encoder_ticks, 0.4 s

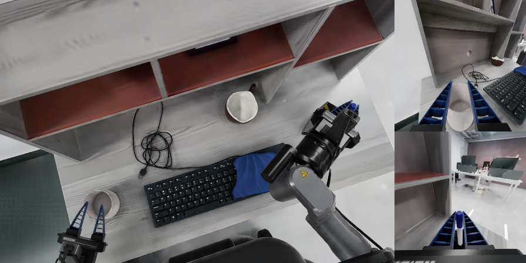R joints 9 -28 17 -120 59 84 -10, 318 -471 223, 50 -84 -21, -84 -53 10, 15. L joints 27 22 1 -86 -33 -54 45, 281 246 128, 87 -50 -4, -50 -87 0, 36. Camera 200 -18 1065, 21 -7 -98, -30 -95 0
2154,1733,2238,688,2720,3005,1934,15,2356,2304,2061,1075,1673,1433,2564,36

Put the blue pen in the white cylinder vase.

2160,1728,2224,634,2707,3021,1912,0,2356,2304,2061,1075,1673,1433,2564,36
